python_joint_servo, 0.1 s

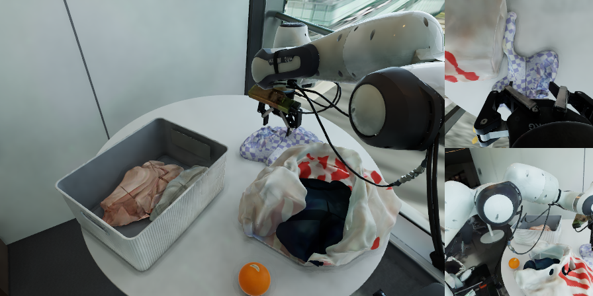R joints -9 53 2 -65 -2 119 54, 761 -108 116, -1 0 -100, 88 48 0, 88. Camera 77 340 706, 72 -27 -64, -35 -94 0
arm.servo_j([-0.165, 0.923, 0.037, -1.139, -0.036, 2.072, 0.939])
arm.gripper.move(0.088)

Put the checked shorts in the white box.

arm.servo_j([-0.165, 0.986, 0.040, -1.120, -0.042, 2.115, 0.911])
